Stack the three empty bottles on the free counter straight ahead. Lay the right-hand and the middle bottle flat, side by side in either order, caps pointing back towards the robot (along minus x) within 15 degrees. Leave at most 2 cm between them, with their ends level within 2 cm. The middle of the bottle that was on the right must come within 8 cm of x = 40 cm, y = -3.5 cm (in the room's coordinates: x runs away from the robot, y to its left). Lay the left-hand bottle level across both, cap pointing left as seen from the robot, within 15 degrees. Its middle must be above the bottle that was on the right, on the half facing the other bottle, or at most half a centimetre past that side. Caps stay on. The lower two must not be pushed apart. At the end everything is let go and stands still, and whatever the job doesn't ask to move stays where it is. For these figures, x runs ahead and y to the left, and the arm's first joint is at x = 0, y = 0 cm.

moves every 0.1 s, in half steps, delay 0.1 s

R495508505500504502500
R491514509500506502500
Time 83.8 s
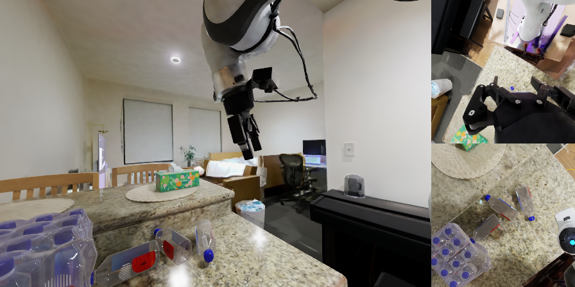C500 R521514347530595505454520413088e591452267

R470546532499522508500
R450574554499536512500
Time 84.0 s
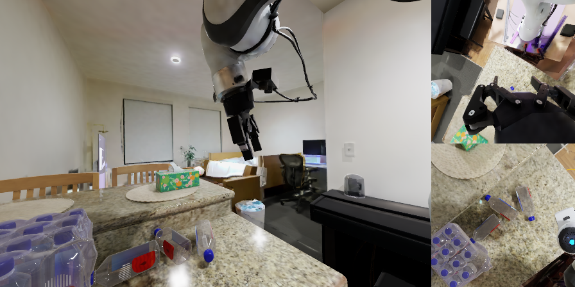C500 R520516348530595505452520415088e590452268

R433606577498548518500
R422626590496556521500
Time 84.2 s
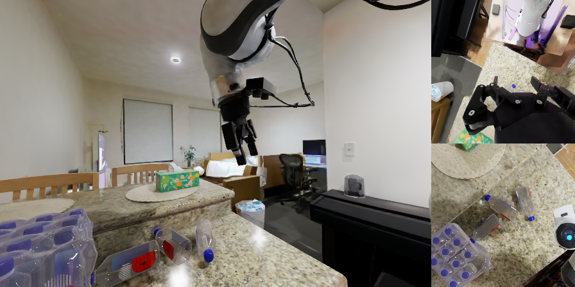C500 R515522353526597503443518420088e587450271

R417634597498562520500
R413636599500564520500
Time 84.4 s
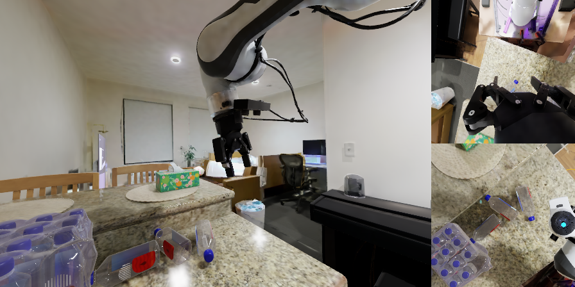C500 R510532359521598500431514429088e581449277

R411634597502564520500
R411630595503564522500
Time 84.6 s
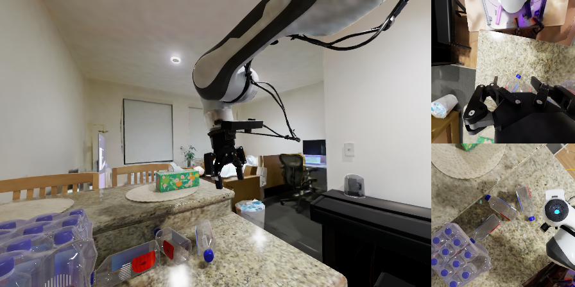C500 R503542367516599498420512440088e574448284

R411626595505564522500
R411622599507562521500
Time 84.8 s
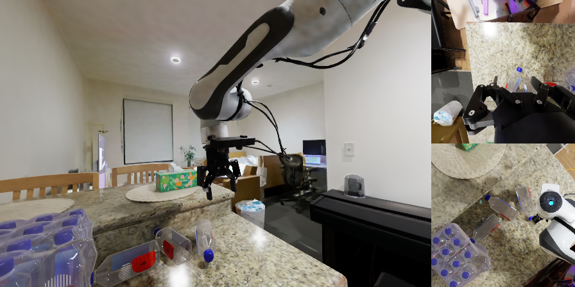C500 R497552373510599497412508454088e568448291

R420604590506556517500
R427590581506548515500
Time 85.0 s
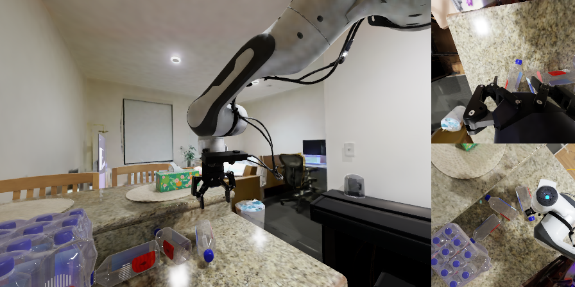C500 R492562379505600498406505467088e563449297

R447558561503536512500
R461532543503524508500
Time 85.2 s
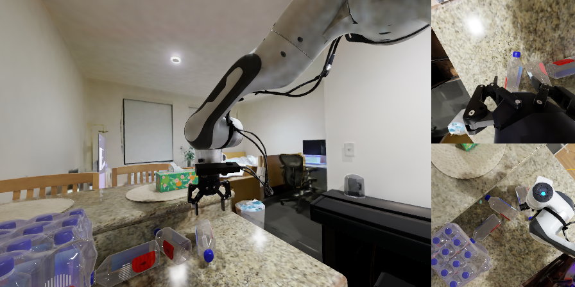C500 R488568384503600499403503476088e559451302

R475510529501514506500
R484496520501510506500
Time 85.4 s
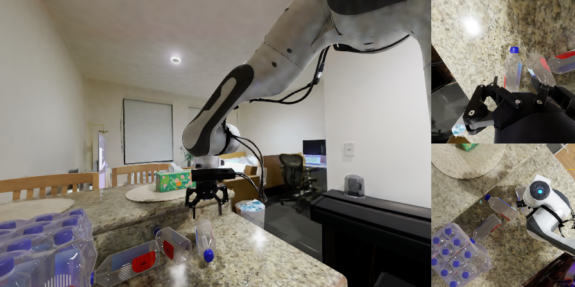C500 R486571385502600499402502479088e557452305

R490492513501508506500
R491492511500506504500
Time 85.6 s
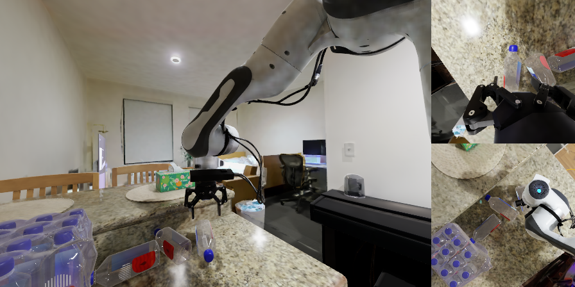C500 R486570386502600499402502480088e556452305

R493492511500504504500
R493494511
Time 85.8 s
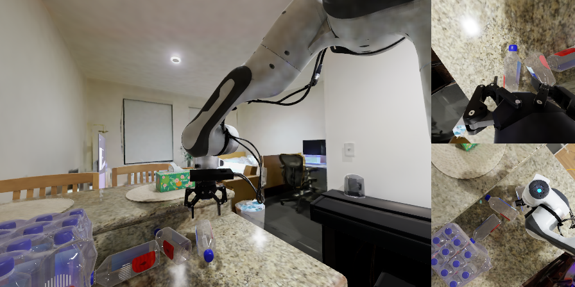C500 R485570386501600499402501480088e557452305

R495494509
R497498506
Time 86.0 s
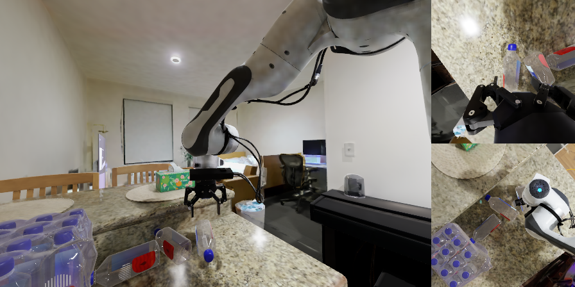C500 R485570387500600500402500481088e557452306

hold
hold
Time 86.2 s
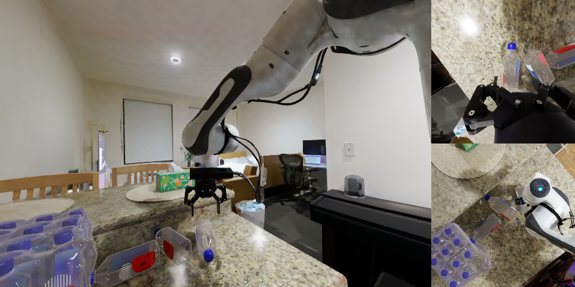C500 R485569387500600500402500482088e557452306

hold
hold
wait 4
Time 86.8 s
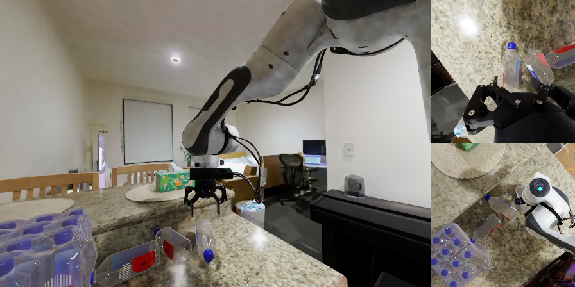C500 R485570388500600499402500482088e556452306

R498508498
R498518498
R496554498500498500500
R496586498
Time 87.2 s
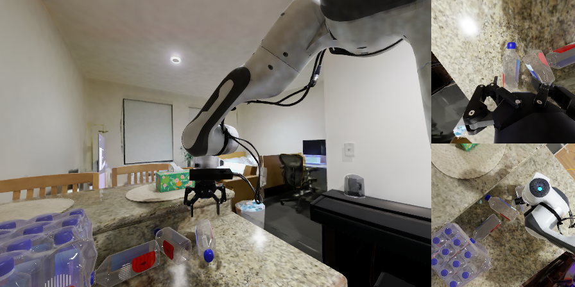C500 R484571388500600500402500482088e555453307

R500606496
R503614494
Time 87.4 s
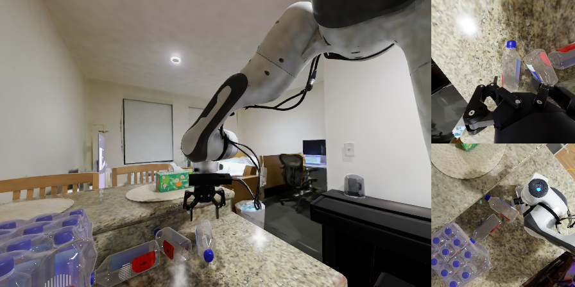C500 R484578388500600500402500482088e553454310

R505586493
R505556493
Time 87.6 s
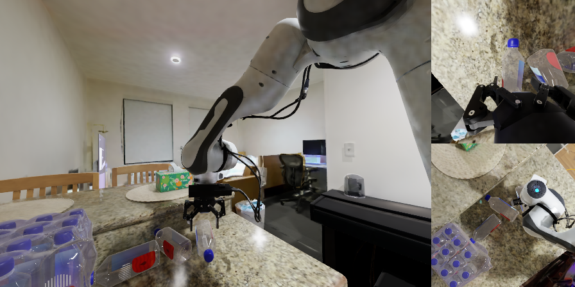C500 R484587388500600499402500482088e550456313

R503524494502496500484
R503506494502496500484
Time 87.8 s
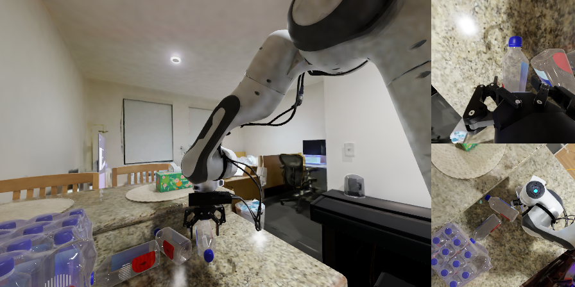C500 R484590388500600499402500482086e549457315

R505500491502496500460
R505500491502496500460
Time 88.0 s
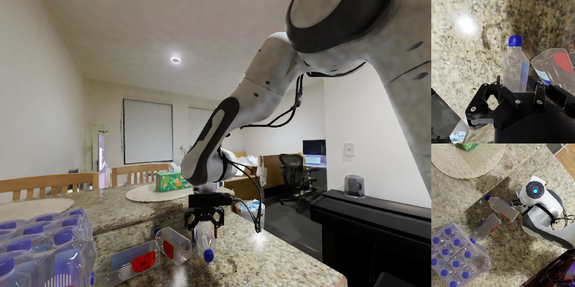C500 R483591388500600499402500482072e549457316

R507486491502496500464
R507474491502496500470
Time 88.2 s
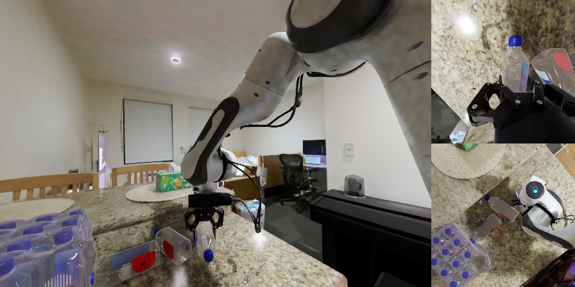C500 R483590388500600499402500482057e549457315

R507444491502496500479
R509416491500496498484
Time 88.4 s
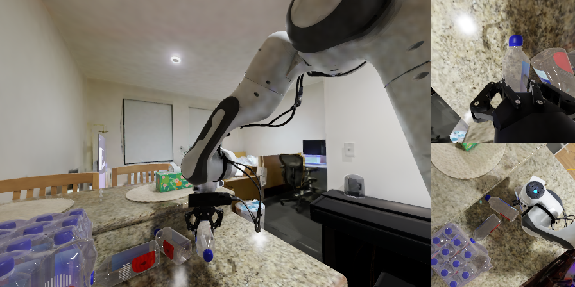C500 R483589389499600500402499482053e549457315

R510414487500496498484
R512422484498496496484
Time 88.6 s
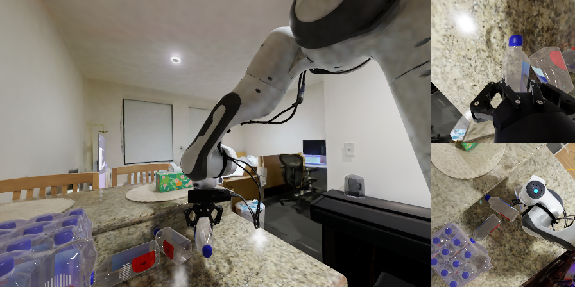C500 R482584390499600501402499482053e551456313

R516448482
R516470482
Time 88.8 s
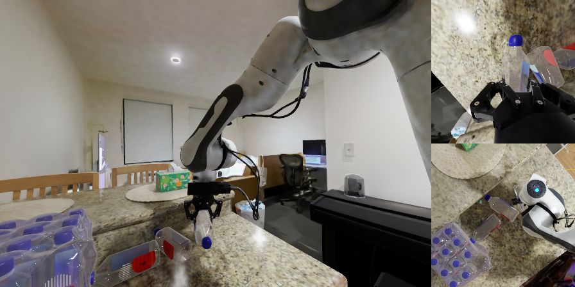C500 R482579389498600501402499482053e552455311

R516486484
R514490484
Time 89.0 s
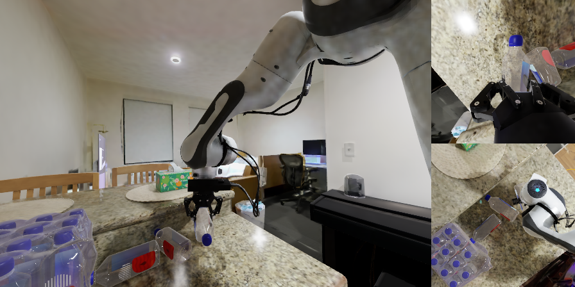C500 R482578389499600501402499482053e553454310

R514490484
R514490484
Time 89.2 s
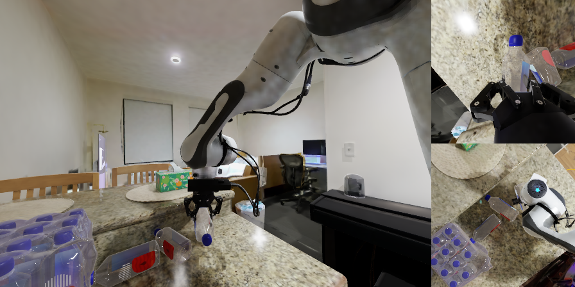C500 R483579389499600500402499482053e553454310

R511490489
R509490491
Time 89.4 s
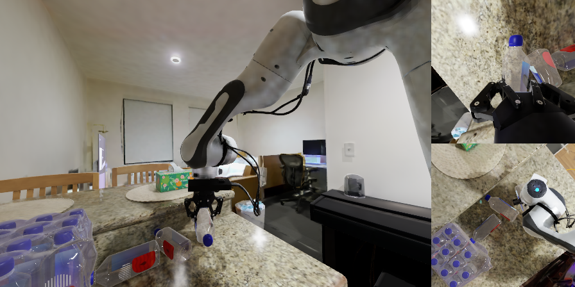C500 R483578388500600499402500481053e553454310

R505492495
R504496498
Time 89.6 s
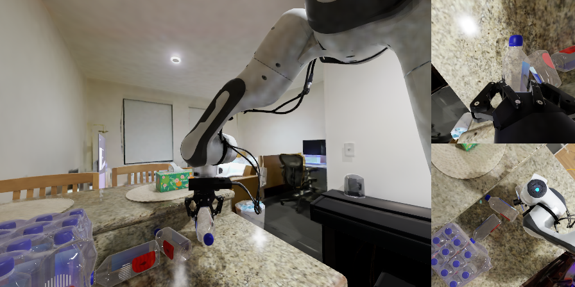C500 R484577388500600499402500481053e553454309

R504500498
R504504498
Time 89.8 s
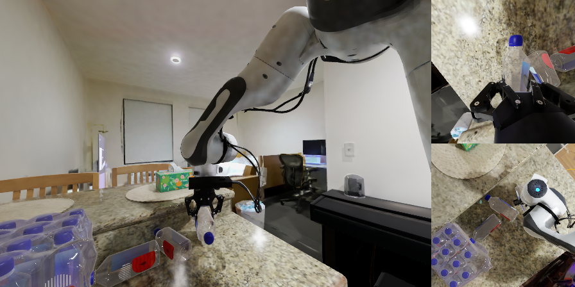C500 R484577388500600499402500480053e554454309

R504504500
R504504500
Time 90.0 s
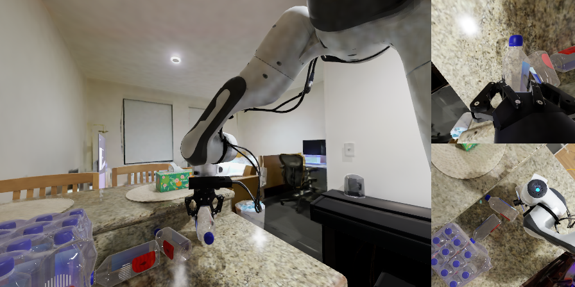C500 R484577387500600499402500480053e554454309

hold
hold
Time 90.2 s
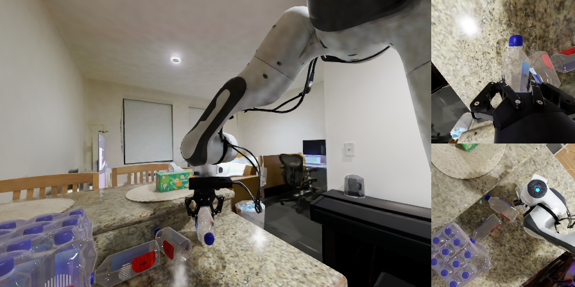C500 R484577387500600499402500480053e554454309

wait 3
R508500497502494502490
R517500490502486502490
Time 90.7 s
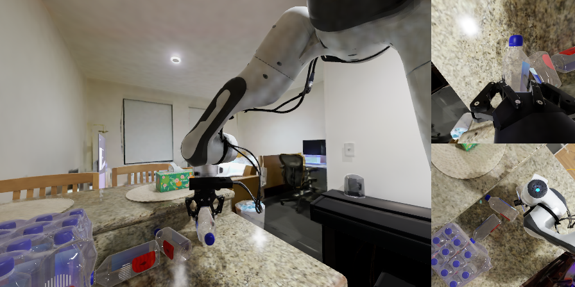C500 R484577387501600499402500480053e554453309

R556500463502460502490
R591500439502436502490
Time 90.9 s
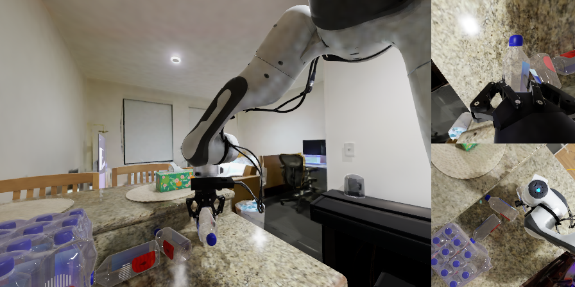C500 R487578385501600498404501473053e555453307

R621498419502420504490
R638494407502412504490
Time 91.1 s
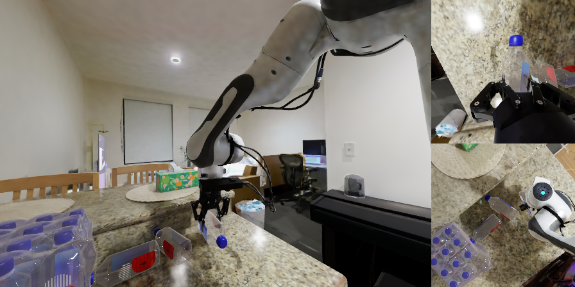C500 R494578380502600498411501454053e559451303

R617492419503426506490
R593494434505440507490
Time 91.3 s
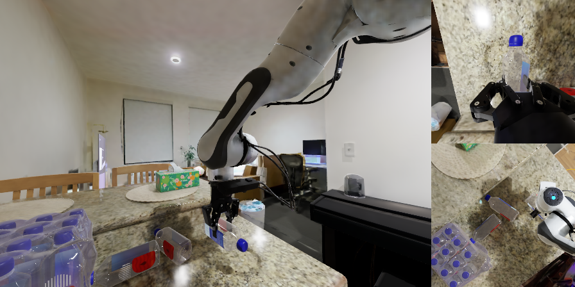C500 R504578373503600497424500436053e565449297

R552512462505464507490
R526530483505480505490
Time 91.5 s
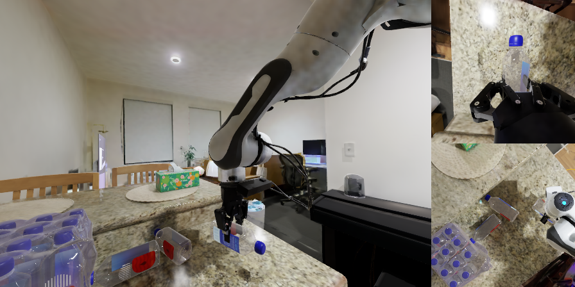C500 R510578369502600498432500427053e569448292

R508548499504492503490
R499560508
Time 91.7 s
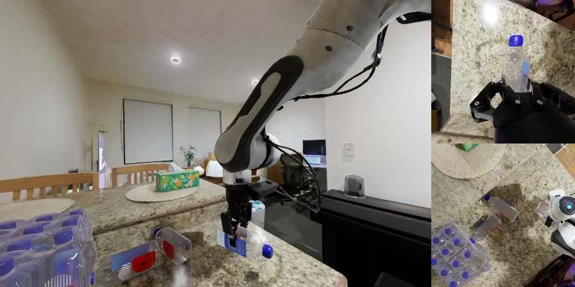C500 R512581367501600499435500424053e570448290

R493558513
R492554515
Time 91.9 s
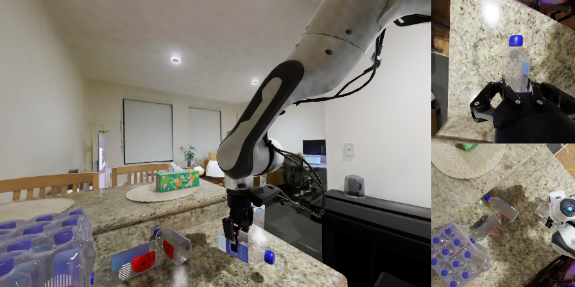C500 R512584367501600499435500424053e569448292

R490540515
R490526515
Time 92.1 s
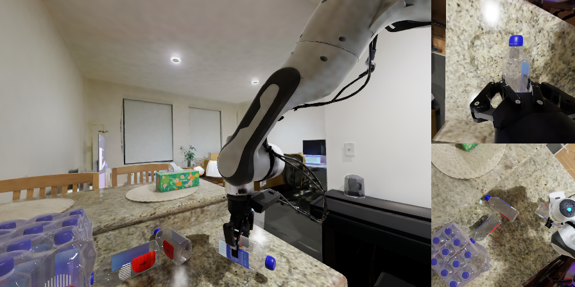C500 R513587367501600499435500424053e568448294

R488516516
R488510516
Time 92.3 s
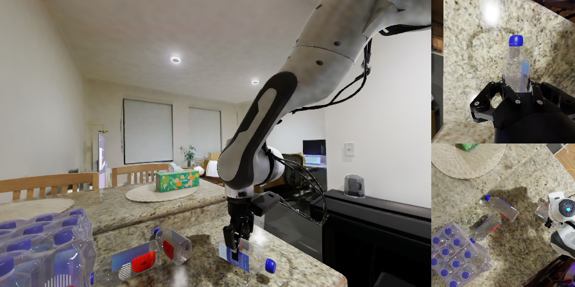C500 R513589367502600499435500424053e567449295

R488508516
R490506513
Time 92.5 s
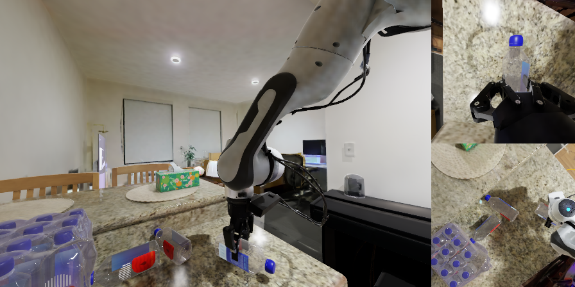C500 R512589368501600500435501424053e567449295

R491506509
R493502507
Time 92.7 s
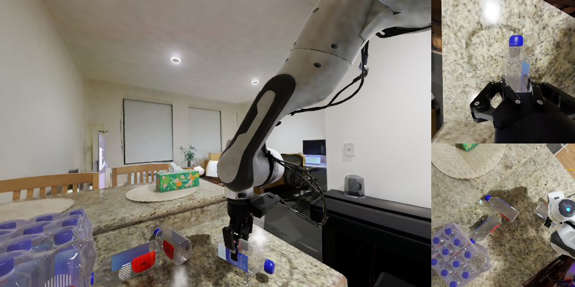C500 R512589368501600500435501424053e566449296

R495500505
R497498504
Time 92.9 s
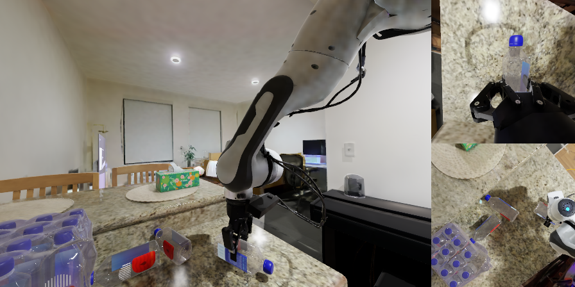C500 R511590369500600500435500424053e566449297

hold
hold
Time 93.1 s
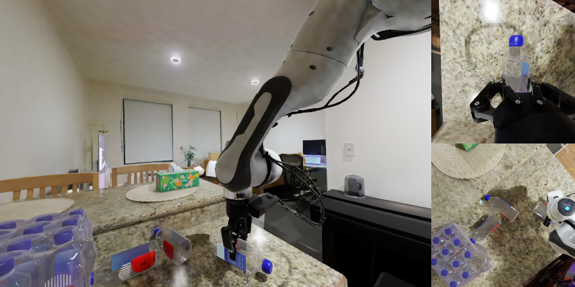C500 R511590369500600500435500424053e565449297

hold
R502500496
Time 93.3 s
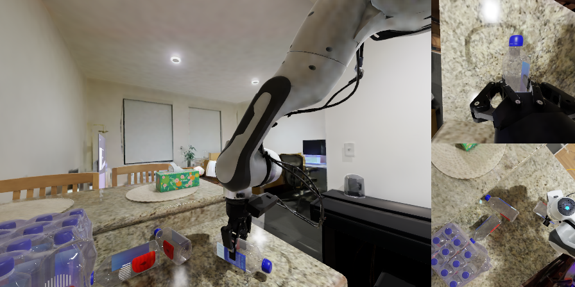C500 R511590369500600500435500424053e565449297

R502500496
R502500496
R504500498
R504500498
R504500498
R504496498500500500536
R503492496500500500536
